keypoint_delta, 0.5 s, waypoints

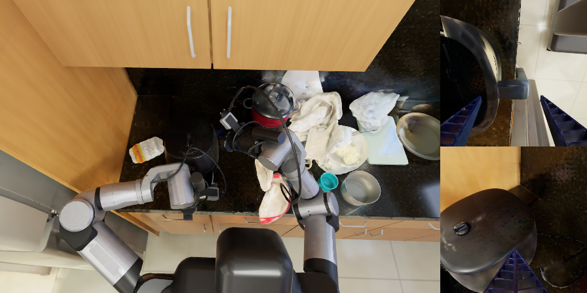R -16 835 474, -68 51 53, 61 0 79, 0. L -118 979 244, 5 100 6, 5 6 -100, 84. Camera 1122, -1 90 44, 100 1 0

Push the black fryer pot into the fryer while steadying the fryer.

R480502506497499496497500497 L504498476488495593497503426
